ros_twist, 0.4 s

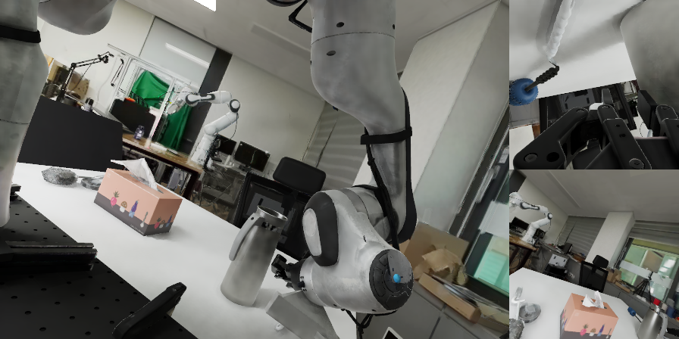R 490 -339 107, 74 48 -48, -41 88 25, 28. Camera -148 -456 341, 90 43 -4, 41 -82 40

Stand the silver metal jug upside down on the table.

twist: {linear: {x: -0.062, y: 0.057, z: 0.027}, angular: {x: 0.27, y: -0.41, z: 0.54}}
gripper: {position: 0.028}
